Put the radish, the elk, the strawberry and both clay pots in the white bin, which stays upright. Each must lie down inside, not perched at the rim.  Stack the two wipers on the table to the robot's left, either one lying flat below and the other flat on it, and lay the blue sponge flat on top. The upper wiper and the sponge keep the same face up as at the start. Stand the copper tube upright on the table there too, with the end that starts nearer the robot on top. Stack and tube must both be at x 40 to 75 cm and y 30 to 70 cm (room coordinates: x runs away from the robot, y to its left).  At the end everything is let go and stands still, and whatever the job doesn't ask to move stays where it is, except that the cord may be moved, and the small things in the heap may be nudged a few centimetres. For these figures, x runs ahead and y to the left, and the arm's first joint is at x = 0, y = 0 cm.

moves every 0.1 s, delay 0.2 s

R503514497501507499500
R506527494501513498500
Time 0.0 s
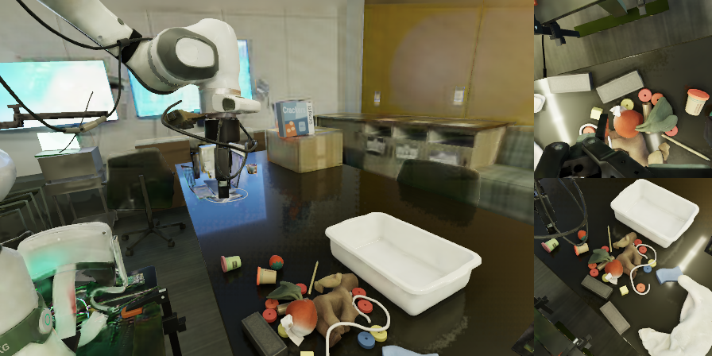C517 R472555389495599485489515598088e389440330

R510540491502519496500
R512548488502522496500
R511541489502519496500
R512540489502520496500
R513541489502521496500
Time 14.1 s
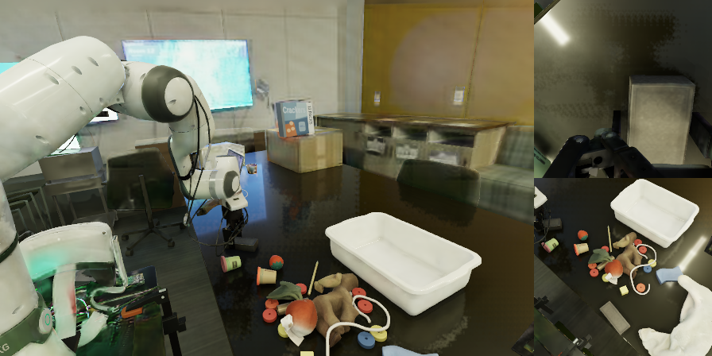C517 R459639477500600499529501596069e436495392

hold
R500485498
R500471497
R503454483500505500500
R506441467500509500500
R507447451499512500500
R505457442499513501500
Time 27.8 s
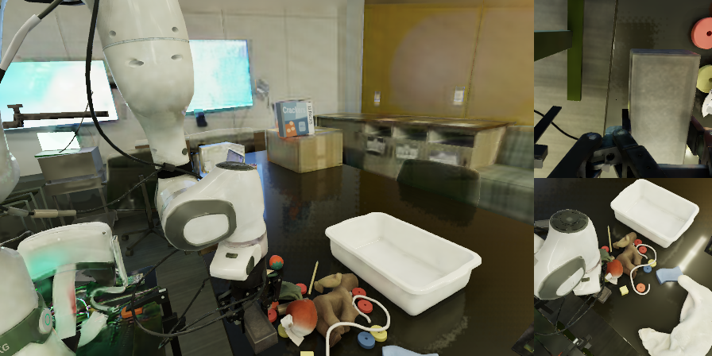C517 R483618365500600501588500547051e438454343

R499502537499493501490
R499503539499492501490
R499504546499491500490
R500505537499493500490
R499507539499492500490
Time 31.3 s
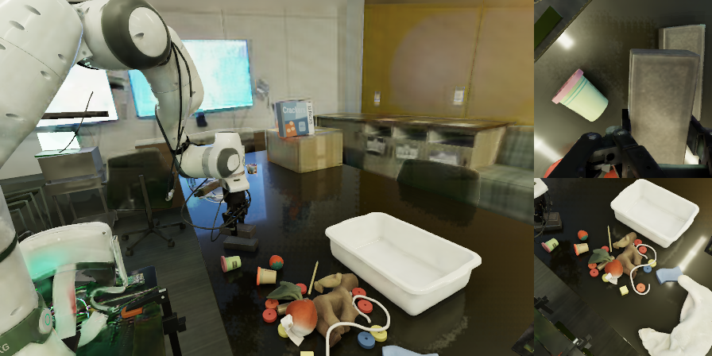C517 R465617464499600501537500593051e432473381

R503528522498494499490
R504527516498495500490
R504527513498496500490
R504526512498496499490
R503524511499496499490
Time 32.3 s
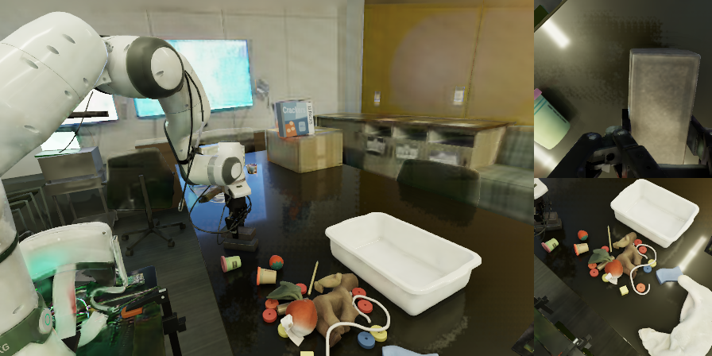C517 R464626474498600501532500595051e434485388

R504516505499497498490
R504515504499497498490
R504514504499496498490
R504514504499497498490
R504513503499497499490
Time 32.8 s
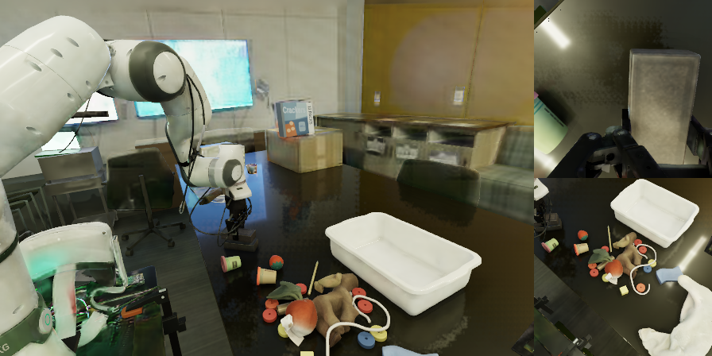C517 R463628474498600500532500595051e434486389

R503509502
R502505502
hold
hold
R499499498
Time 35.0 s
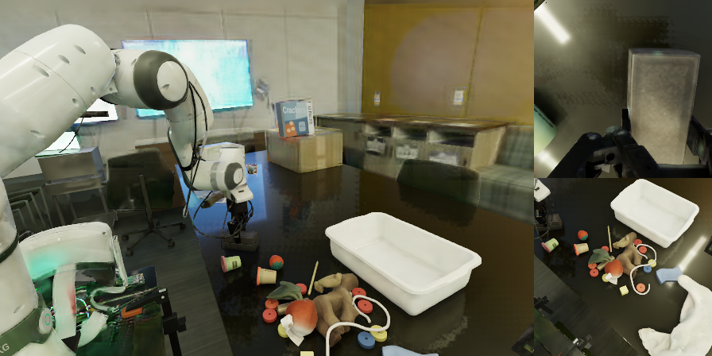C517 R465631475499600499529501596051e434490391

R500499500501500500514
R501498502501500499506
R501497502
R501497502
R501498502
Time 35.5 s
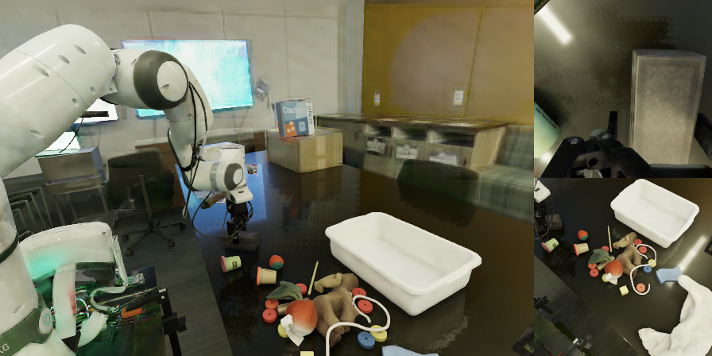C517 R464632474499600498529502596072e434490391

hold
hold
hold
R501487500
R502473499
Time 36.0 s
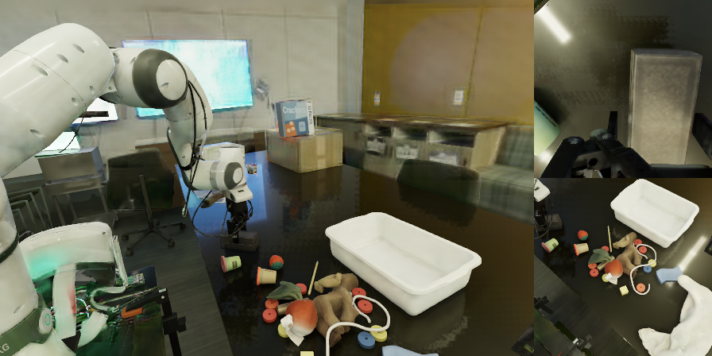C517 R464631475499600499528501596072e434489391

R510457488
R517447475
R522455462498501500500
R525466453
R524478451
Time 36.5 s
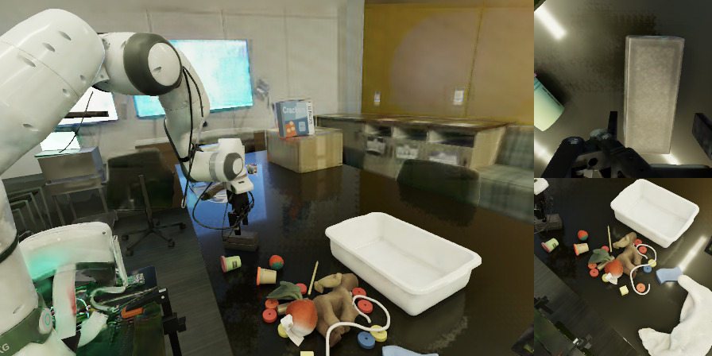C517 R468621474502600501529498596072e433482387

R515488463
R515494466499499501500
R517497467
R521498464
R518498472
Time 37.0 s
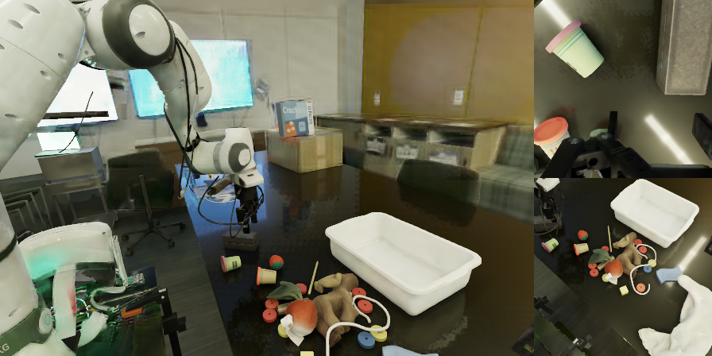C517 R477613460503600499530501596072e435473379

R520499471
R522499470501499500500
R525500467
R519500474
R521500473500499500500
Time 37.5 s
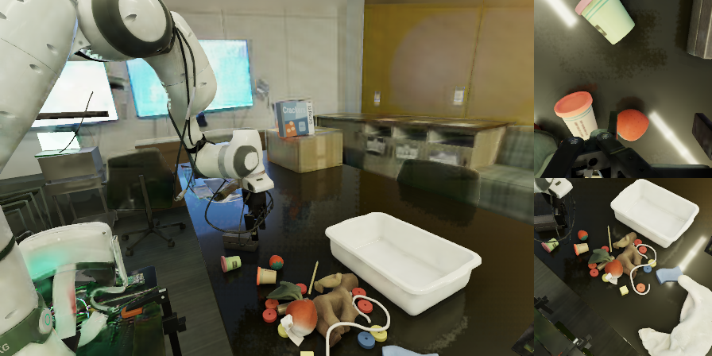C517 R486614446503600498530501596072e437470374

R522500472
R526501468500499499500
R521500475
R522501473
R523501472
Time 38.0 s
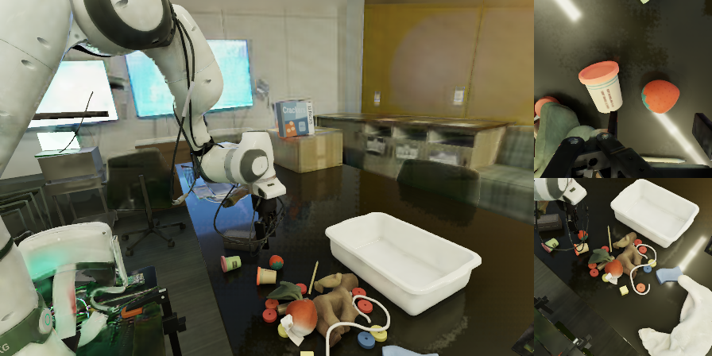C517 R494614434504600497530502595072e440468369

R527501467501498499500
R523500474
R523500473
R524500472
R527501468501498499500
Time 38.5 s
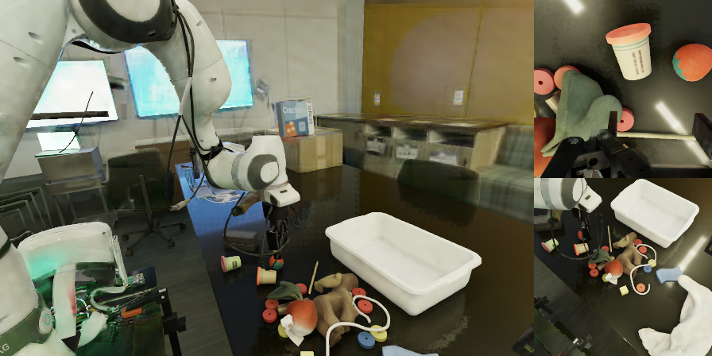C517 R503615422505600497530501595072e443467365

R523500475
R524501474
R525501472
R528501468500499499500
R523501475
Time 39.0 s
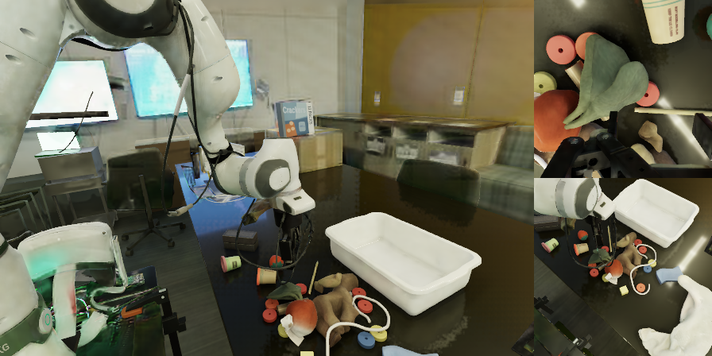C517 R510616412506600497530501595072e446467361

R524502474
R525502473501498499500
R529503469
R524504475
R526505474501499499500
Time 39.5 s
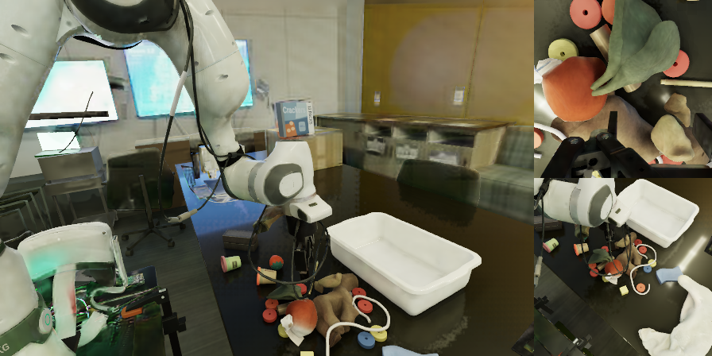C517 R518616401507600496530502595072e448467357

R527506473
R531507470501498499500
R526507477
R529509476
R532510475501498499500
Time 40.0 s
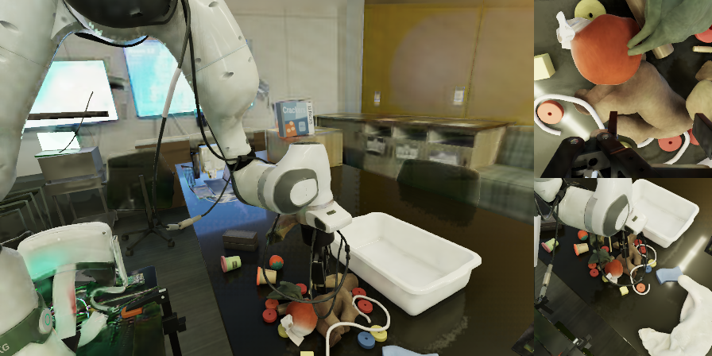C517 R527615387509600496530501595072e451467351

R536511471
R532511478501499499500
R534511477
R535511476500499498500
R539512471
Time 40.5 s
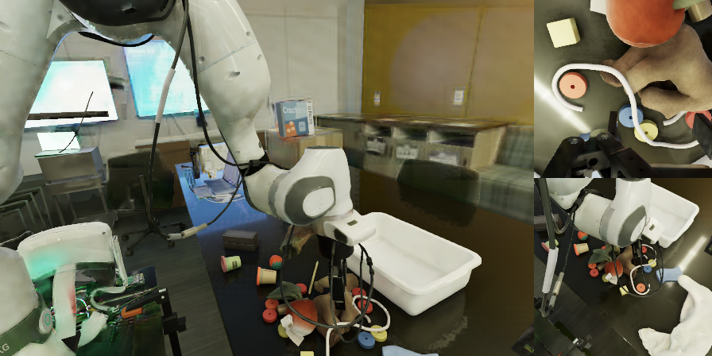C517 R534616375510599496530501595072e454468346

R532511479
R533512478
R533512478
R533511478
R527511485
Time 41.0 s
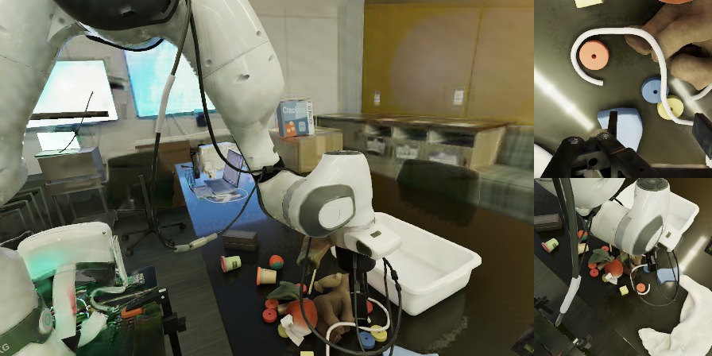C517 R542616365511599495530502595072e457470342

R524511488
R522511492501499500500
R521510493
R520510493
R519509494
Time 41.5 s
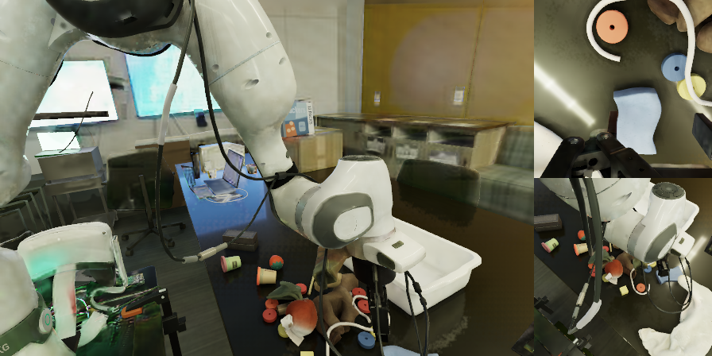C517 R549617356513599494530502595072e460473339

R517509494
R517509495
R516509495
R516509496
R514509498
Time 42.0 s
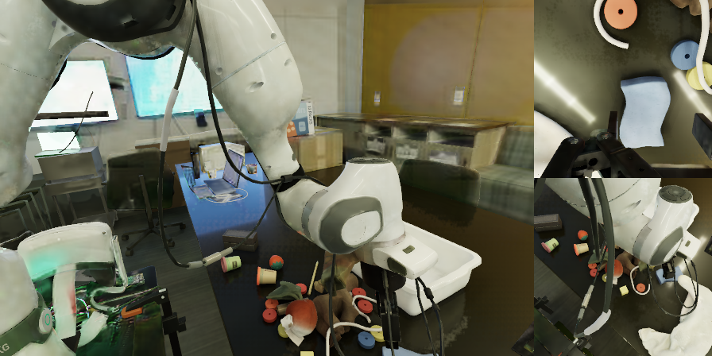C517 R552618353514599494530501596072e461474337

R512509501
R510509503
R509509504
R508507503
R508504502
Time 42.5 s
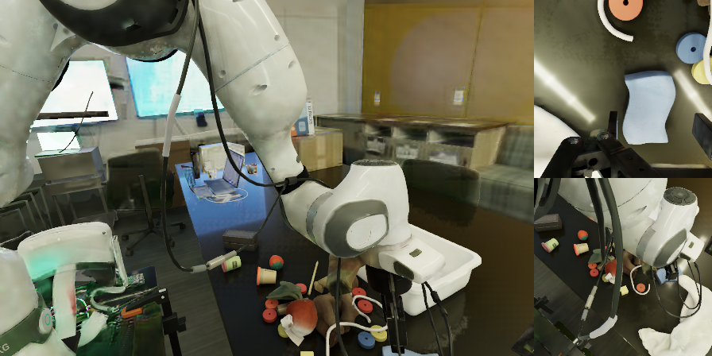C517 R553618351514599494529502596072e462475336

R506501501
R503499501
hold
R498498501
R497499500
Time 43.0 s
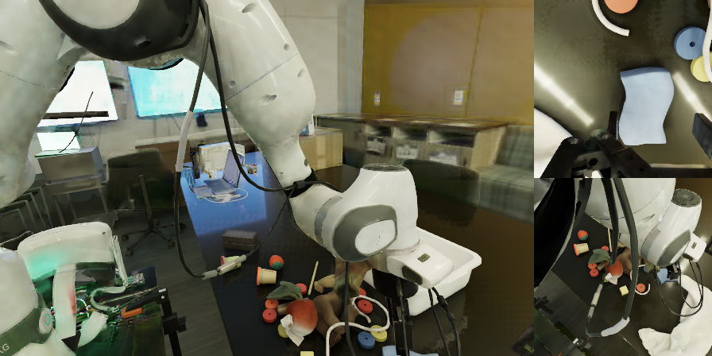C517 R556620352512599496529501596072e464478335

R497499500
R497499499
R497499499
R497499499
R497499499
R497499499
R498499499
R498498499
R499498500
R499497500
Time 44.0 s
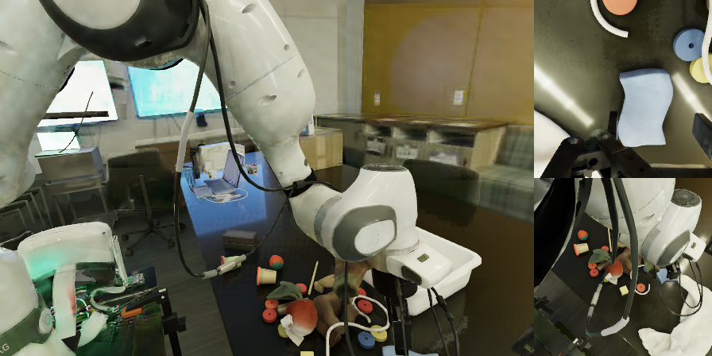C517 R556620352512599496529501596072e464478335

R500497500
R500497500
hold
hold
hold
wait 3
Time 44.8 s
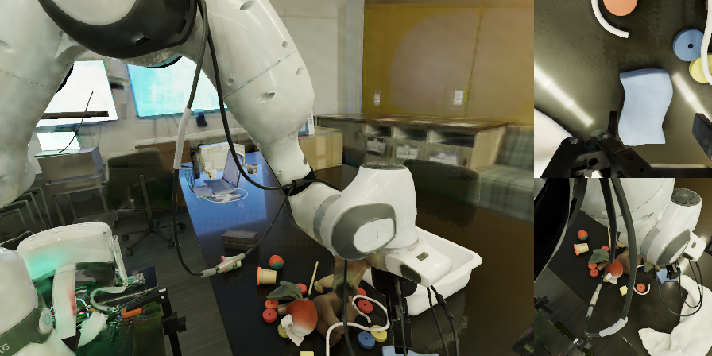C517 R555620352512599496529501596072e464477335

R502512499500500499505
R503524499500500499505
R505534499
R508539500
R511539501
R513530502
R515525503
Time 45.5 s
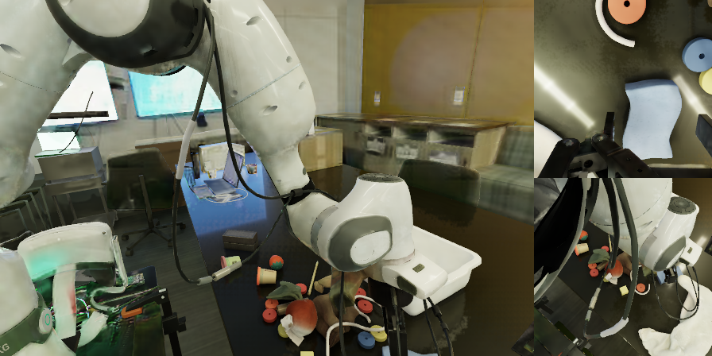C517 R554625351511599495529502596077e465479336

R515522503
R515521503
R514520503
R513519502
R513519502
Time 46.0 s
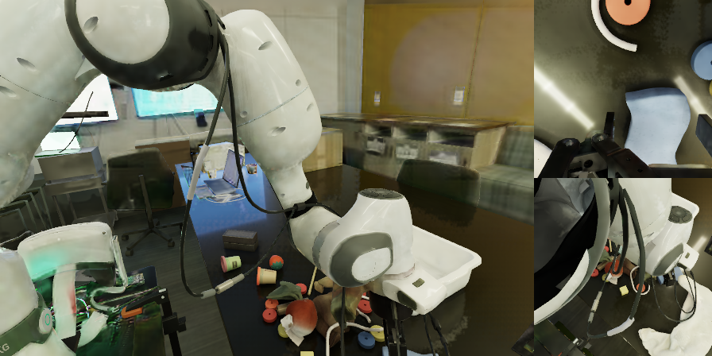C517 R554632351511599495529501596077e468485336

R513519502
R513519503
R512517503
R512514503
R511512503
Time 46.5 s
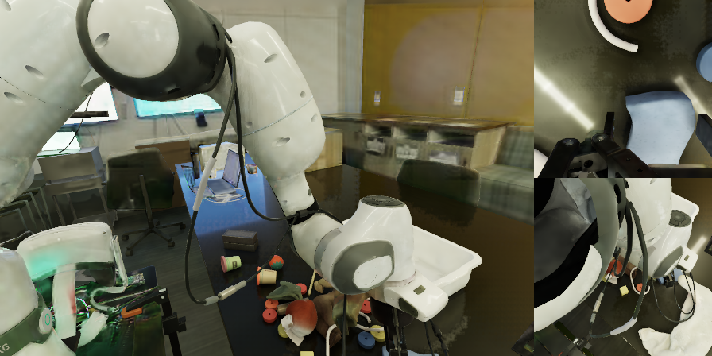C517 R555635351511599495529501596077e469487337

R511510502
R511509502
R510509502
R509509502
R506508501
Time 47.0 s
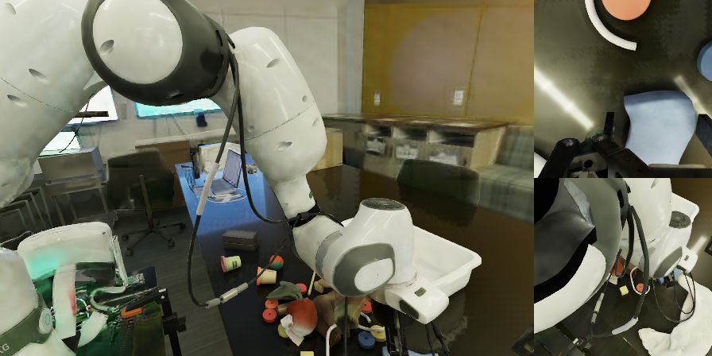C517 R556636351512599495529501596077e470489337

R504505501
R502501500
hold
R499497500
R498497500
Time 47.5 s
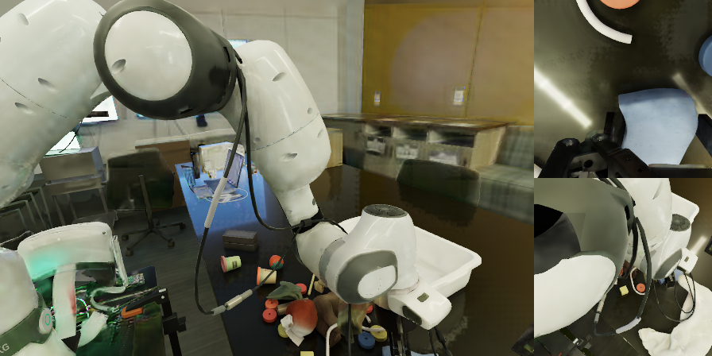C517 R558639352513599496528500596077e471492337

R498498500
R497498500
R497498499
R497498499
R497498499
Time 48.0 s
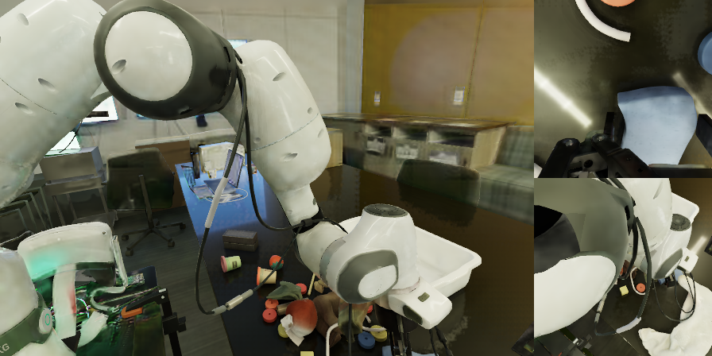C517 R558639352513599496529500596077e471492337

R497498499
R497498499
R497498499
R497498499
R498498500
R498498500
R499498500
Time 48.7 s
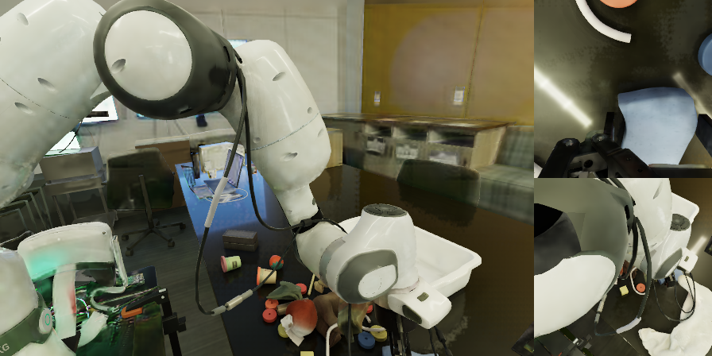C517 R558639352513599496529500596077e471492337

hold
hold
hold
R500501500500499500460
R500501500500499500460
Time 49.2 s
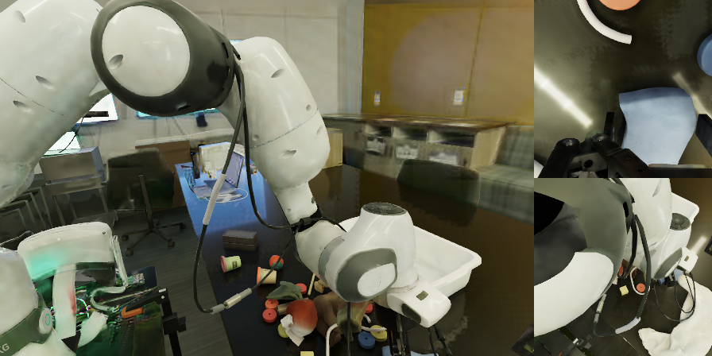C517 R558638352513599496529500596077e471491337

R500500500500499500460
R501500500500500500460
R501500500500500500460
R500500500500500500460
R501492504500500500460
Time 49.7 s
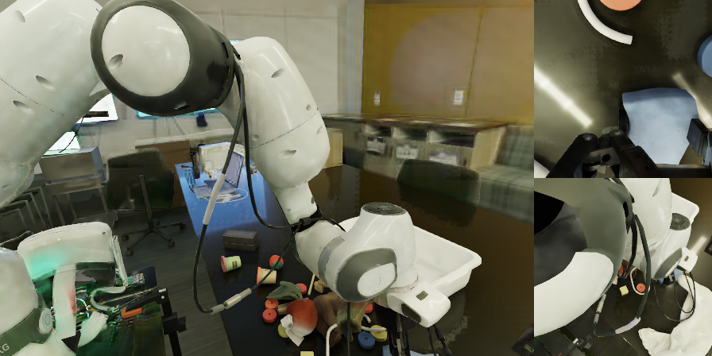C517 R558638352513599495528501596056e471491337

R502483508
R501472510
R499464510
R491453514
R484444517
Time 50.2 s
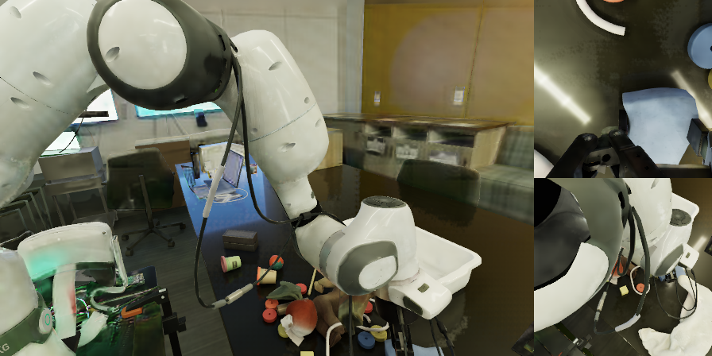C517 R559634353515599496528500596056e469489337

R475450525
R467459531
R463469534500501503490
R468481526
R469487526
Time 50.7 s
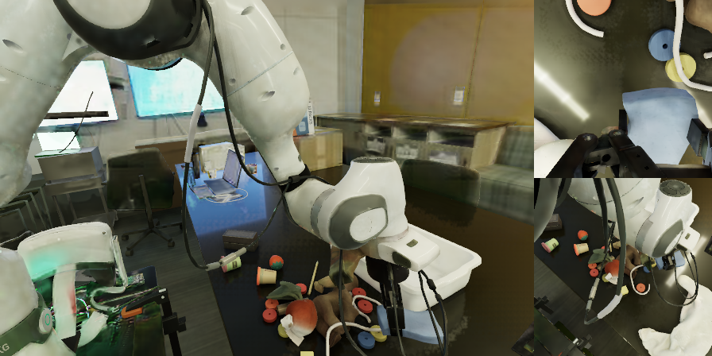C517 R557618359515599496527500596056e463477339

R470491528
R468492532
R474494527
R474494528
R475495528
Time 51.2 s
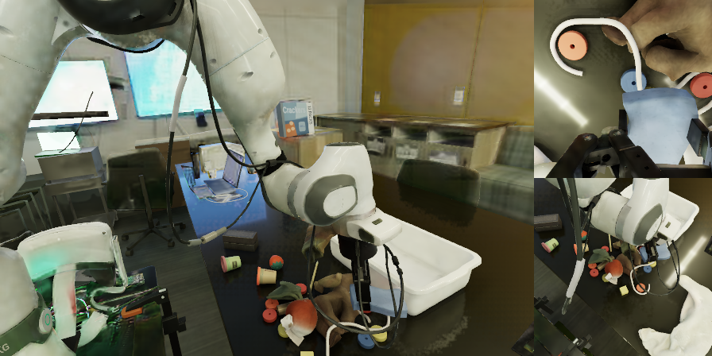C517 R544613373513599496527500596056e457470344

R473496531
R479496525
R478497527
R478497528
R475497532
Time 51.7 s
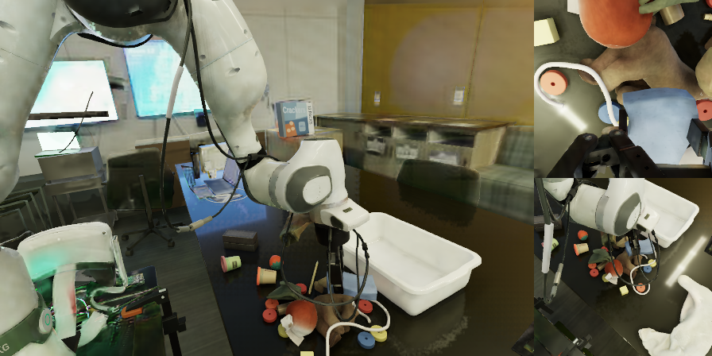C517 R534613384512599496528501596056e452467350

R480497527
R480496529
R479496530
R477497534
R481497528
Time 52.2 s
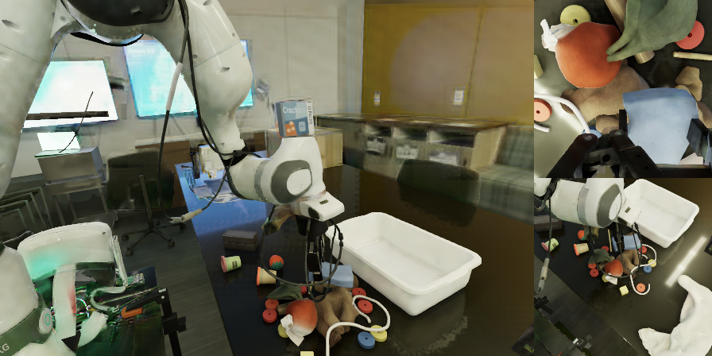C517 R525613395511599495528502596056e448466354

R480497529
R480497530
R477497533
R482497527
R480497529
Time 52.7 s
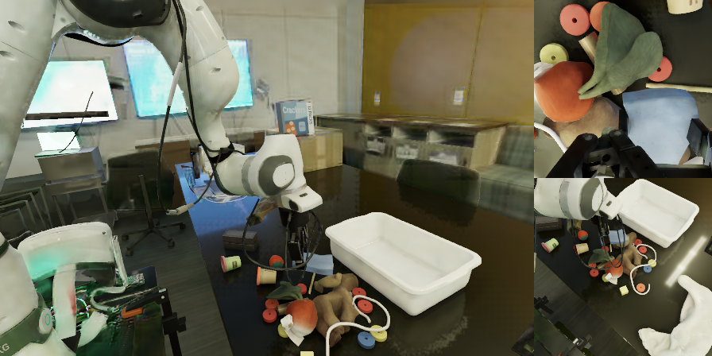C517 R515612407512599495528501596056e444465360

R479497530
R476497533
R481497527
R480497528
R480497529
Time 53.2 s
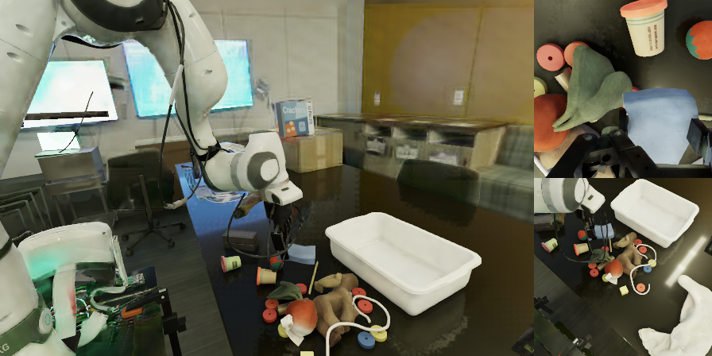C517 R505612420512599496528500596056e440464365

R477497533
R483497528
R482497531
R482497534
R480498538
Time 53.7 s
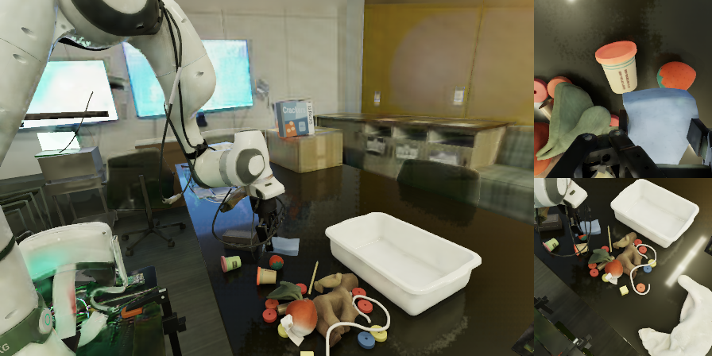C517 R496612429512599497527500596056e436464369

R484499533
R482501535
R481502537
R478504541
R483505536
